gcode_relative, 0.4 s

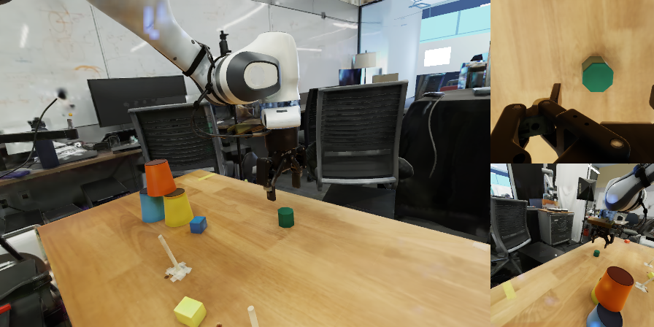R 693 -94 81, -1 0 -100, 100 2 -1, 88. Camera 289 -464 331, 60 75 -29, 76 -64 -10

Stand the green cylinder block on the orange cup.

G91 G1 X-0.3 Y-0.5 Z-22.2 A-0.1 B0.0 C0.0 S63.4
